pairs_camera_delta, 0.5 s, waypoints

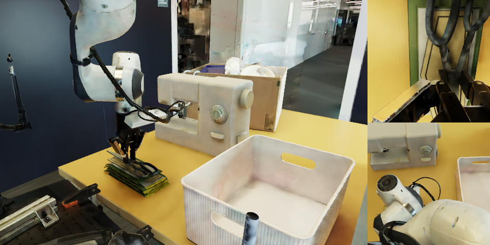R -183 121 925, -4 95 32, -67 21 -71, 24. Camera 493, 0 -94 -33

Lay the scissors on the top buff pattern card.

position x=+1 y=+7 z=+9 rotation rx=+0.8 ry=+0.7 rz=-1.9 grip=-24
